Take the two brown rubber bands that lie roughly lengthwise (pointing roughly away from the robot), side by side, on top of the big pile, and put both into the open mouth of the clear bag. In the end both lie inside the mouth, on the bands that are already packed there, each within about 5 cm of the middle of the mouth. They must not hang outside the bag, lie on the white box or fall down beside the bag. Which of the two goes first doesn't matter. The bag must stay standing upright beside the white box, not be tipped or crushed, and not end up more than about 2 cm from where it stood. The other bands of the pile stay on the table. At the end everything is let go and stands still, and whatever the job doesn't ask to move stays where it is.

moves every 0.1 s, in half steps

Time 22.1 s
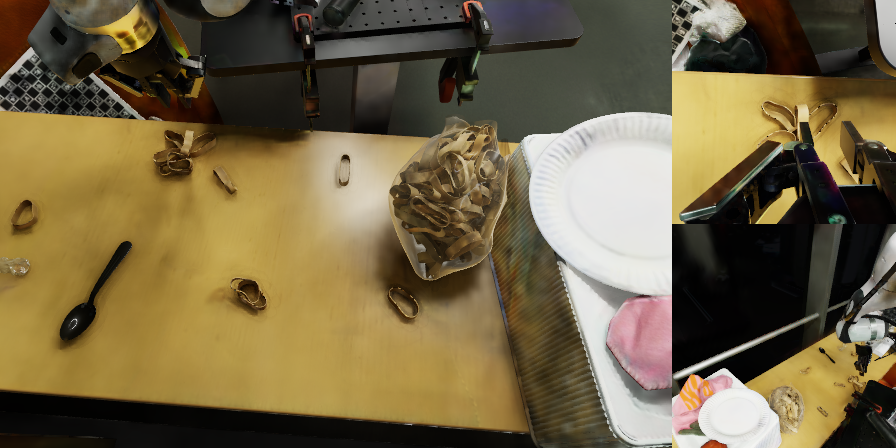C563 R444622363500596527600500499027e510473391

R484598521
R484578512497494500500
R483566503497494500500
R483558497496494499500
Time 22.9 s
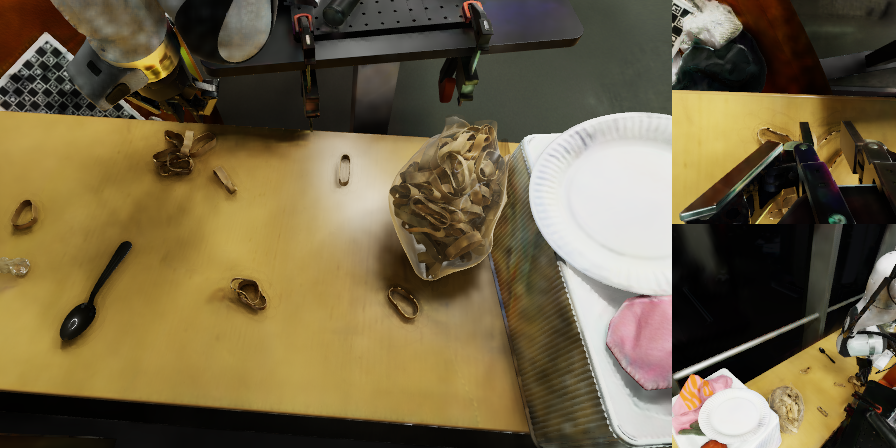C563 R444635367500596527600501498027e507482387

R486542494496494499500
R486542494496494499500
R487542496496494499500
R489538494496494499500
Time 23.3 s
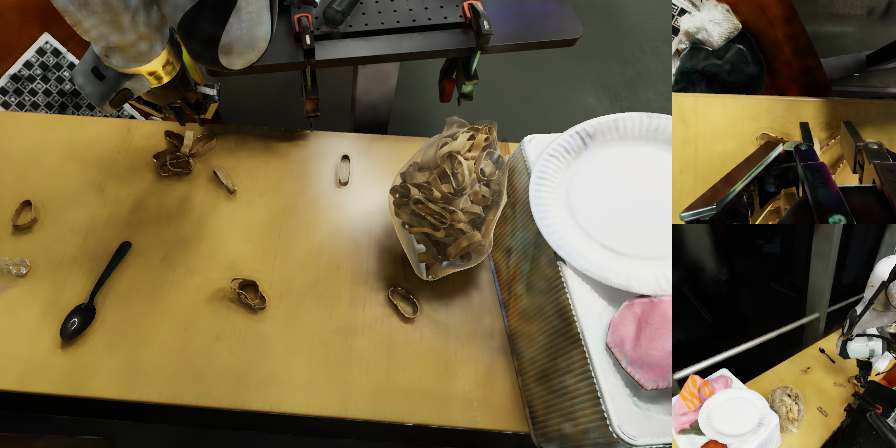C563 R443637368500596527600501498027e506483387

R487532493496494499500
R489528491496494499500
R487524490496494499500
R490524490496494499500
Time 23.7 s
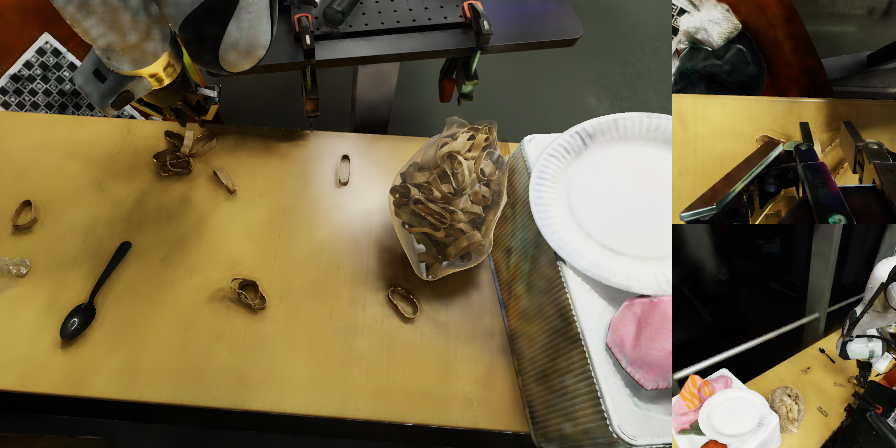C563 R443639368500596527600501498027e506484387

R489524491496494499500
R490522493499494499500
R492516497
R494510497
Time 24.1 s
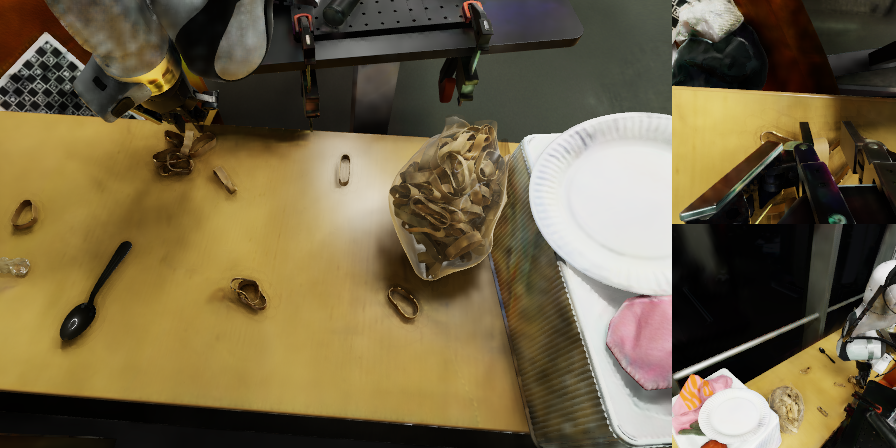C563 R442641367500597526600500501027e504486386

hold
R503498497
R504494499
R503494500
